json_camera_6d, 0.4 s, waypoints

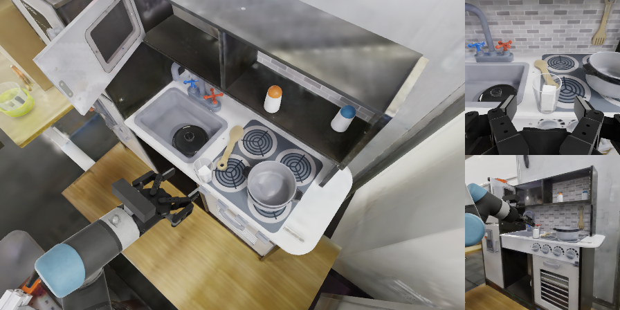R -119 66 604, 56 -43 70, 78 56 -28, 72. Camera 914, 0 -46 -89
{"arm": {"position": [-0.119, 0.066, 0.604], "rotation": [0.273, -0.706, -0.653, 0.779, 0.561, -0.281], "gripper": 0.072}}

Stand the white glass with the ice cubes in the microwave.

{"arm": {"position": [-0.077, 0.042, 0.663], "rotation": [0.272, -0.706, -0.654, 0.778, 0.562, -0.282], "gripper": 0.072}}
